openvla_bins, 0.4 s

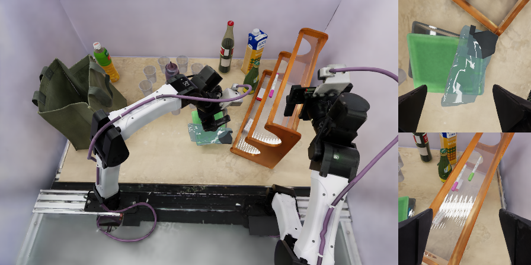R 311 -105 643, 5 -75 66, 100 -2 -9, 90. L 51 -55 834, 53 27 80, 20 88 -42, 90. Camera 890, 0 -46 -89

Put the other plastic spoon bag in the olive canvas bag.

128 128 128 128 128 128 255 149 144 145 125 136 149 255
